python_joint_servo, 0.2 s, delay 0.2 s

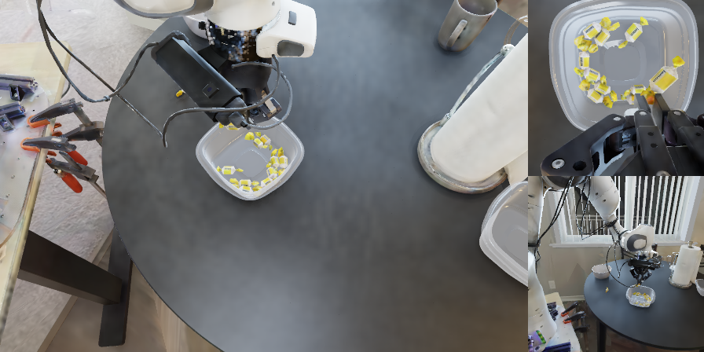R joints -6 19 4 -125 0 143 -39, 561 -23 120, 0 1 -100, -60 80 1, 11. Camera 560 -374 587, 4 46 -89, 100 -7 1
arm.servo_j([-0.108, 0.325, 0.065, -2.178, 0.007, 2.489, -0.674])
arm.gripper.move(0.011)

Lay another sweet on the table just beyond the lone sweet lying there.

arm.servo_j([0.004, 0.299, 0.086, -2.233, -0.025, 2.520, -0.498])
arm.gripper.move(0.000)
